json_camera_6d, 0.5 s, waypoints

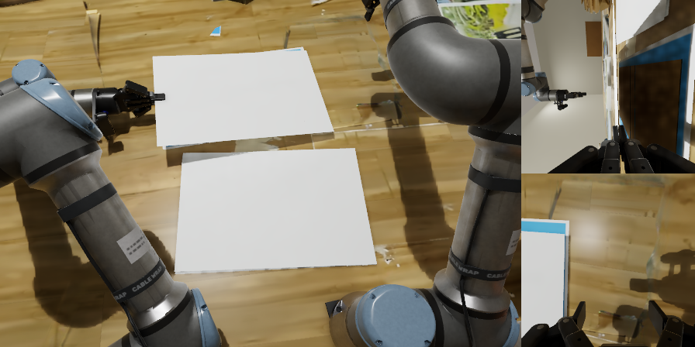R 326 -427 956, -13 49 86, 96 -16 24, 80. L -279 -211 979, 98 -10 15, -8 47 88, 4. Camera 852, 1 -46 -89
{"right": {"position": [0.326, -0.427, 0.956], "rotation": [-0.256, -0.859, 0.444, 0.958, -0.165, 0.235], "gripper": 0.080}, "left": {"position": [-0.279, -0.211, 0.979], "rotation": [0.161, 0.876, -0.454, -0.082, 0.470, 0.879], "gripper": 0.004}}

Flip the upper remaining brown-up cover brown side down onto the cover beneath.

{"right": {"position": [0.326, -0.427, 0.956], "rotation": [-0.255, -0.859, 0.444, 0.958, -0.163, 0.234], "gripper": 0.080}, "left": {"position": [-0.283, -0.230, 0.990], "rotation": [0.169, 0.875, -0.453, -0.073, 0.470, 0.880], "gripper": 0.000}}
